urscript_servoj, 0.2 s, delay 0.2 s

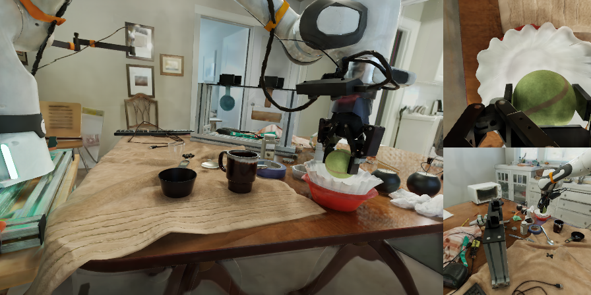R joints -24 47 -8 -76 7 123 -22, 643 -368 84, -1 0 -100, 19 98 0, 64. Camera 195 -650 210, 46 86 -22, 89 -46 8
servoj([-0.4182, 0.8166, -0.1439, -1.3291, 0.1143, 2.1389, -0.3893])
rq_move(64)

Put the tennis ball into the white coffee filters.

servoj([-0.4235, 0.9038, -0.1376, -1.3037, 0.1234, 2.2031, -0.3980])
rq_move(167)
